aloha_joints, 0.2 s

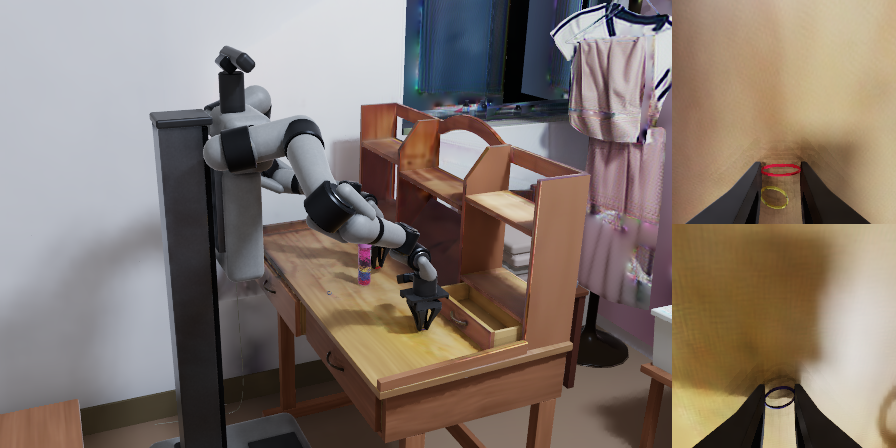R joints -11 74 -36 -121 -23 29 -61, 350 -308 13, -1 1 -100, 100 -1 -1, 16. L joints -16 33 -47 -112 -47 54 -77, 411 69 17, 1 -13 -99, -100 -7 0, 21. Camera -432 -1626 831, 36 87 -34, 92 -39 0
[-0.276, 0.570, -0.820, -1.962, -0.818, 0.939, -1.342, 0.23, -0.188, 1.293, -0.635, -2.104, -0.394, 0.508, -1.065, 0.18]

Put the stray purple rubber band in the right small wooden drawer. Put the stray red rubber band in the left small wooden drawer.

[-0.338, 0.648, -0.814, -2.066, -0.798, 0.983, -1.421, 0.00, -0.232, 1.378, -0.622, -2.179, -0.328, 0.523, -1.059, 0.00]
